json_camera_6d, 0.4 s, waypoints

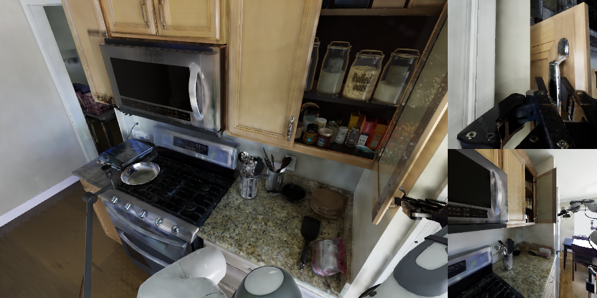R 515 150 612, -15 -8 99, -99 8 -14, 21. Camera 1057, 0 -84 -54
{"arm": {"position": [0.515, 0.150, 0.612], "rotation": [0.067, 0.994, 0.086, -0.987, 0.079, -0.143], "gripper": 0.021}}

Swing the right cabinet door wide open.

{"arm": {"position": [0.514, 0.159, 0.570], "rotation": [0.069, 0.994, 0.084, -0.987, 0.080, -0.137], "gripper": 0.040}}
